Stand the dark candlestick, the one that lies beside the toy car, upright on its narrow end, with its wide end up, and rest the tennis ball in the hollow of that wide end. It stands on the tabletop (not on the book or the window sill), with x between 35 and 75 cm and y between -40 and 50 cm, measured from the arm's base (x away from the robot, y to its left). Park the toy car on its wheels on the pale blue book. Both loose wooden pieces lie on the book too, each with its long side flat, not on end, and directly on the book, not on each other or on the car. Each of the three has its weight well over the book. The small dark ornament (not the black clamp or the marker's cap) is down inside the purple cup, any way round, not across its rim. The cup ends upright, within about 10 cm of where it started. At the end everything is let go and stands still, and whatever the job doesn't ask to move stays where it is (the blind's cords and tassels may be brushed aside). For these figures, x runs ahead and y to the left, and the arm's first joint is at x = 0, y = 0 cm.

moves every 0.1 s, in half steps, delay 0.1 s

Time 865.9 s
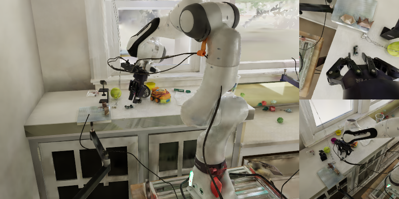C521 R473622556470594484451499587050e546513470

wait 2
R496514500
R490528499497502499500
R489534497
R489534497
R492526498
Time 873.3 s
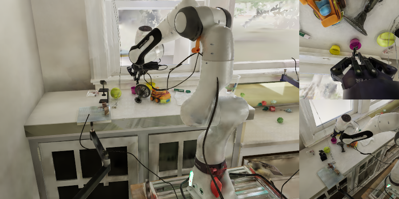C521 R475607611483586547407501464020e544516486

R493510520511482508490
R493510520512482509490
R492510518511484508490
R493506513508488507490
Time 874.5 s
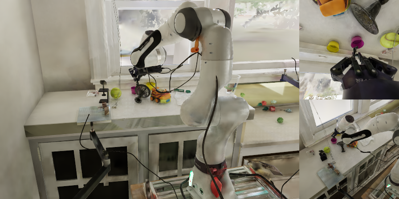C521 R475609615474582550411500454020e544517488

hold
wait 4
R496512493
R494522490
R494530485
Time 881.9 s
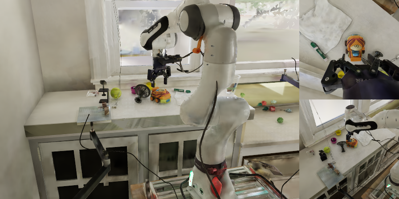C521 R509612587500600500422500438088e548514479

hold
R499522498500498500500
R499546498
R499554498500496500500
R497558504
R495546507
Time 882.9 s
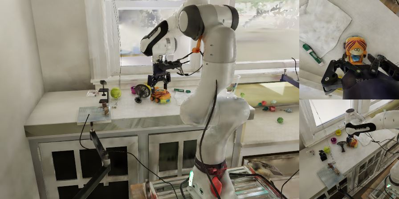C521 R509620586500600497422498437088e548514481

R497512511504498500500
R497512511504498500460
R497512511504498500460
R498510508504498500460
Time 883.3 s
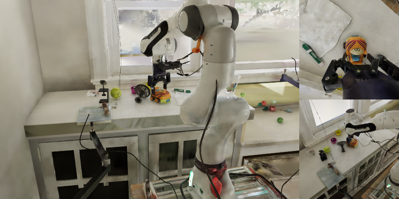C521 R508621586500600498423498437080e548515482

R498508505503498498460
R501504502502498499460
R503504501501498497460
R503506501501498497460
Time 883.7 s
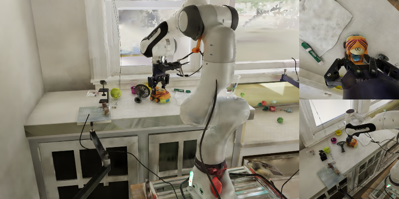C521 R508621587499600499423499436066e548515482

R504506500
R504506500
R504506500
R504506500
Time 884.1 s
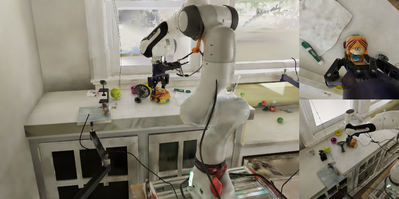C521 R508621587500600500423500436066e548515482

R504474500
R504442500
R504404500
R505368497
R506380494
R507408492
R506444490
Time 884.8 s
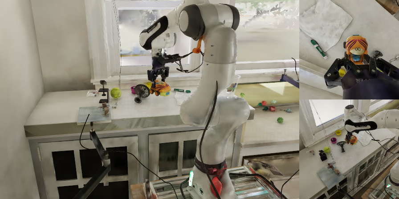C521 R508610588500600501424501435066e548514479

R505466488
R506474490
R502474492
R499478494
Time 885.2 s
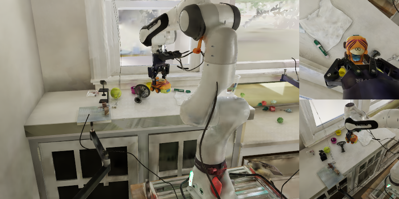C521 R508607588501600500424501436066e548514478

R497486495
R495494496
R495500496
R496504497
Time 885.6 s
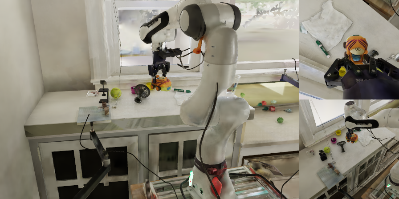C521 R509604587501600500424501435066e548513477

R497504499
R499504498
R500504500
R500504500
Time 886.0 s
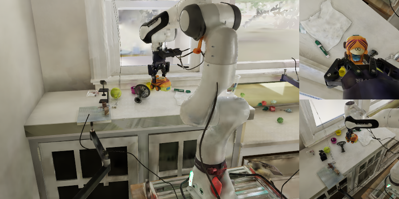C521 R508604587500600500423500436066e548513477

hold
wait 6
R483470494501506502490
R467440486501510502490
R442434475500514500490
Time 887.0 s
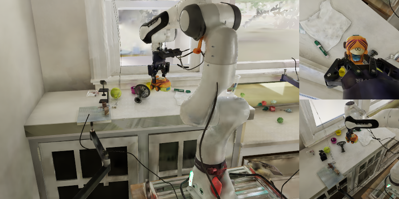C521 R508604587500600499423499436066e548513477

R425436464501518497490
R412452458501518497490
R429468464499516498490
R432480465499516498490
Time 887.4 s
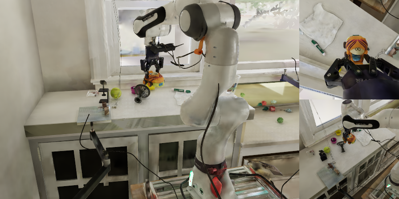C521 R497596582499600500420500440066e547513475

R432486465499518498490
R421488462499518498490
R433488467499516498490
R429490467499514498490
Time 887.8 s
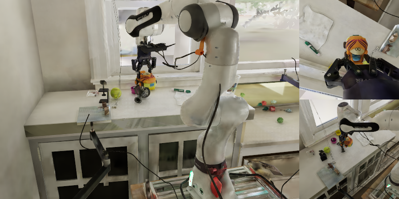C521 R486595577499600501416500445066e546513474

R427492468499516498490
R417492466497518499490
R430494473497516499490
R425496473496514497490
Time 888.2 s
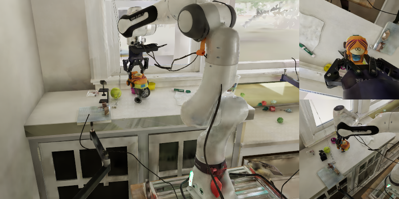C521 R476594571499600501413500450066e545513473

R423496472496516497490
R413496471496516497490
R428496478498514497490
R425496478498514497490
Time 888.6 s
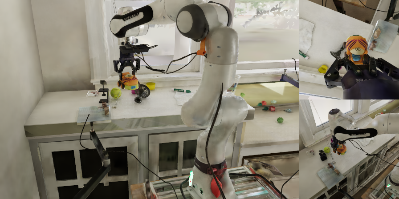C521 R464594565498600500411499455066e543514475

R425496478500516496490
R417496475500518496490
R433496483502514495490
R430498482501514493490
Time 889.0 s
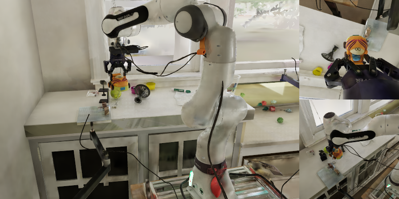C521 R453594560497600499408497460066e540515477

R428500483501514493490
R419500479501516493490
R432500485502514495490
R429504485502514495490
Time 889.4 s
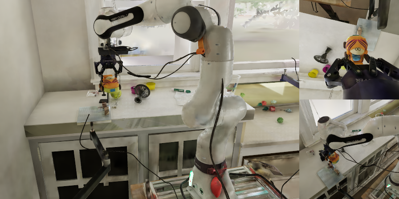C521 R442594555497600499406497465066e537516480

R427508484502516495490
R418514480502518495490
R431512484502516495490
R436530488502516495490
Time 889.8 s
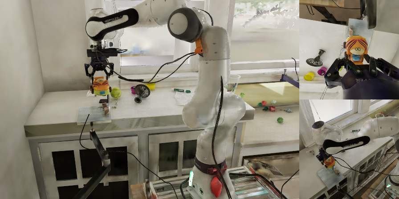C521 R432596550498600499405497470066e533518484

R442546491502516495490
R443558493502516495490
R449552499503514496490
R458552507503512498490
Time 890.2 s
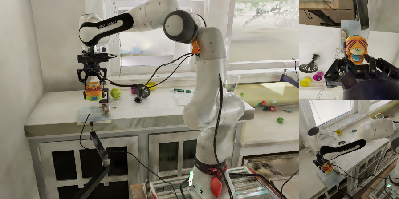C521 R425602545500600498403499476066e529521488

R470548512504510500490
R479546516505508502490
R484542516507506501490
R489538513507506501490
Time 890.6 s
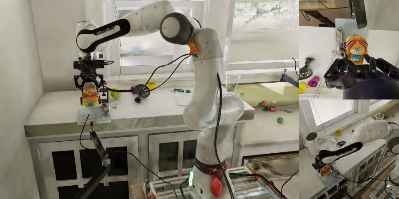C521 R421610545500600497402499479066e526523491

R491532509506504499490
R491526509506504499490
R492524511508504498490
R492524511509506500490
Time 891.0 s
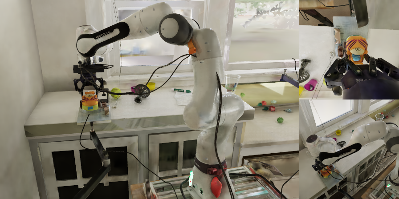C521 R420614545500600496402499479066e525524493

R492526511509506500490
R494522510506506499490
R497514511506504499490
R495510512506504499490
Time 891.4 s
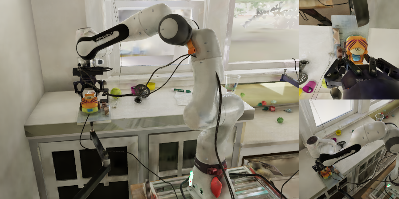C521 R420616545500600497402499479066e524525493

R496506514507504501490
R496504514507504501490
R496506514507504501490
R499506510506504499490
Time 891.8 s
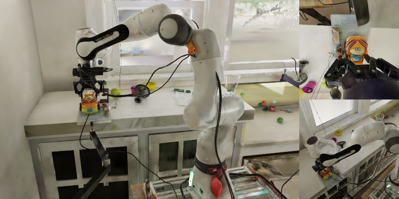C521 R419617545500600498402499480066e524525493

R498504505
hold
hold
hold
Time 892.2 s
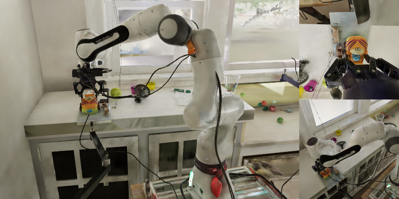C521 R419617546500600500402500481066e524525493

hold
hold
R500498500500500500522
R500498500500500500522
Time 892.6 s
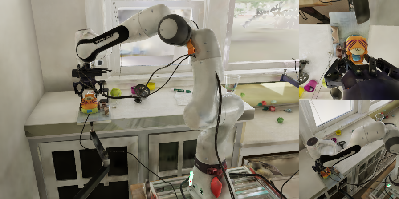C521 R419617546500600500402500481066e524525493

R500498500500500500522
R500498500500498500515
R500498500500500500506
hold
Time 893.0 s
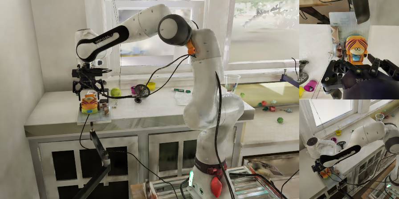C521 R419617546500600500402500481088e524525493

hold
R504464503500496500500
R506428503500492500500
R520414507500474500472
R536414507499460498472
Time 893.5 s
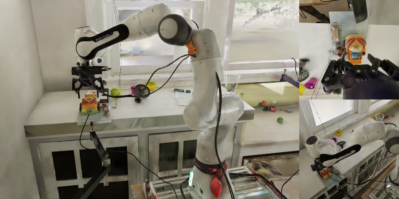C521 R418613547499600501402499480086e525524493

R548438508498448497475
R555460508495444496486
R557478507494442497500
R558488504492440498500
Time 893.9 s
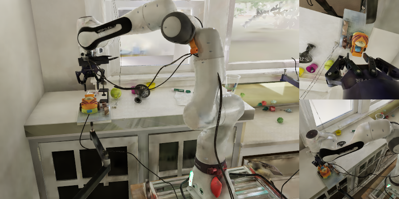C521 R423603551499600505409501458060e527522490

R561494502493440499500
R564496499493440499500
R565496498496440500500
R564496499496440500500
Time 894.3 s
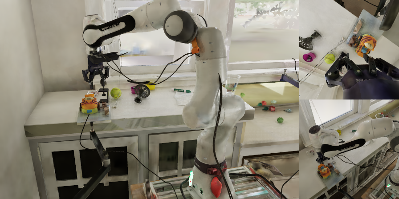C521 R429602556499600504425502433061e530521489

R562498500497440502500
R558500502496440505500
R558502504496440505500
R557502507496440505500
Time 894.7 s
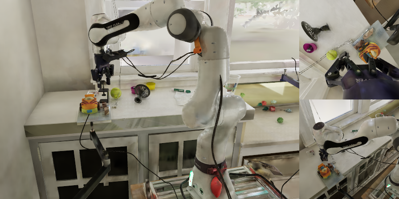C521 R437601558499600503448502415061e534518486

R557502507497440506500
R555502508497442506500
R555502508497442506500
R556502510498442505500
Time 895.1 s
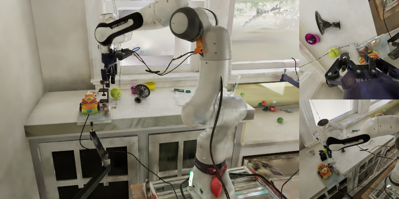C521 R445601562498600502475501403061e537517484

R554500511498440505500
R553500509497440506500
R553502509498440508500
R553502509498440508500
